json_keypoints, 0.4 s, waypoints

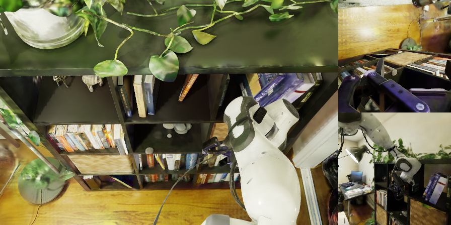R 428 -41 431, -16 59 -79, 17 81 56, 87. Camera 76 118 1518, 45 -2 -89, -5 -100 0
{"arm": {"points": [446.8, -111.8, 526.2, 418.5, -84.9, 400.6, 437.0, 2.0, 461.0]}}

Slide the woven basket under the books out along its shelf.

{"arm": {"points": [422.1, -213.5, 439.7, 439.7, -138.6, 333.1, 476.3, -94.8, 424.1]}}
